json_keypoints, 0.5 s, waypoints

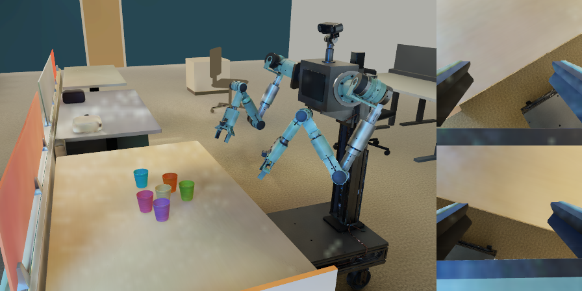R 524 -290 147, 45 14 -88, 30 -95 0, 75. L 521 232 156, 43 -26 -86, -50 -86 0, 75. Base. Head 0 12. Camera 1243 1683 884, -32 -88 -34, -94 34 0
{"right": {"points": [470.1, -307.2, 253.2, 509.7, -244.7, 147.4, 538.6, -335.7, 147.5]}, "left": {"points": [469.6, 262.5, 259.3, 497.2, 190.5, 155.8, 545.4, 272.8, 155.3]}, "base": [0.0, 0.0, 0.000], "head": [0.000, 0.202]}

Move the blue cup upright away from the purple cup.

{"right": {"points": [470.3, -307.3, 253.3, 509.7, -244.8, 147.4, 538.6, -335.7, 147.5]}, "left": {"points": [469.6, 262.8, 259.2, 497.3, 190.6, 155.8, 545.5, 273.0, 155.3]}, "base": [24.9, -4.9, 0.000]}
